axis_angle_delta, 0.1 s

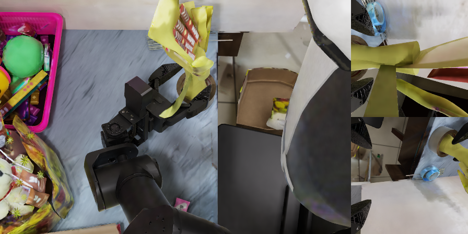R 23 -292 103, 69 -38 -62, 10 -80 59, 92. L 252 -191 78, -51 -83 -22, -86 50 10, 78. Camera 203 253 967, 8 -35 -93, -98 -22 0

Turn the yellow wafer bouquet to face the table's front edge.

right position: 0.0 0.0 0.0; rotation: -0.30 -0.54 0.79 0.1
left position: 0.0 0.0 0.0; rotation: 0.94 0.02 -0.33 0.2; gripper: 7.8
